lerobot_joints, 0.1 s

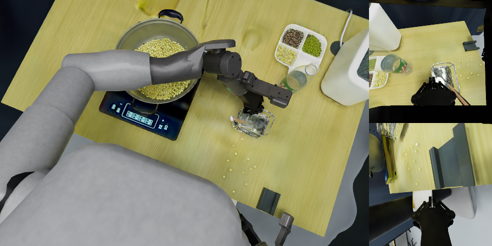R joints -4 74 -99 -100 106 -34 29, 49 -224 -23, 47 60 -64, -14 -67 -73, 3. L joints -54 13 76 -79 -25 39 -41, 374 -167 106, -5 -65 -76, -100 8 0, 2. Camera 133 -8 887, 14 6 -99, 37 -93 0
{"right_j1.pos": -4.2, "right_j2.pos": 74.2, "right_j3.pos": -99.3, "right_j4.pos": -99.5, "right_j5.pos": 106.5, "right_j6.pos": -34.4, "right_j7.pos": 28.5, "right_grip.pos": 5, "left_j1.pos": -53.8, "left_j2.pos": 12.8, "left_j3.pos": 76.3, "left_j4.pos": -78.8, "left_j5.pos": -24.8, "left_j6.pos": 38.7, "left_j7.pos": -41.5, "left_grip.pos": 3}

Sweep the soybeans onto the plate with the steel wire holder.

{"right_j1.pos": -4.2, "right_j2.pos": 74.2, "right_j3.pos": -99.3, "right_j4.pos": -99.5, "right_j5.pos": 106.5, "right_j6.pos": -34.4, "right_j7.pos": 28.5, "right_grip.pos": 0, "left_j1.pos": -53.3, "left_j2.pos": 12.6, "left_j3.pos": 76.7, "left_j4.pos": -78.1, "left_j5.pos": -24.5, "left_j6.pos": 38.0, "left_j7.pos": -41.2, "left_grip.pos": 0}
